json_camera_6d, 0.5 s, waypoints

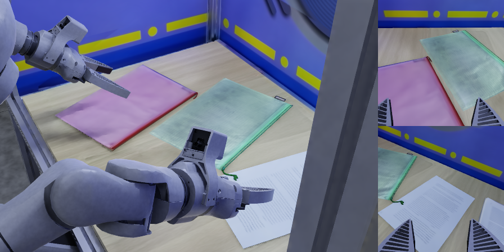R 103 113 851, 52 9 85, 83 17 -53, 82. L -187 -115 1214, 70 28 66, 45 53 -71, 118. Camera 788, 0 -79 -61
{"right": {"position": [0.103, 0.113, 0.851], "rotation": [0.191, -0.982, -0.013, 0.832, 0.169, -0.529], "gripper": 0.082}, "left": {"position": [-0.187, -0.115, 1.214], "rotation": [0.553, -0.797, -0.243, 0.454, 0.533, -0.714], "gripper": 0.118}}

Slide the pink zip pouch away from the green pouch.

{"right": {"position": [0.107, 0.132, 0.879], "rotation": [0.012, -0.973, 0.230, 0.958, -0.055, -0.282], "gripper": 0.061}, "left": {"position": [-0.220, -0.062, 1.231], "rotation": [0.663, -0.741, -0.110, 0.477, 0.531, -0.701], "gripper": 0.118}}
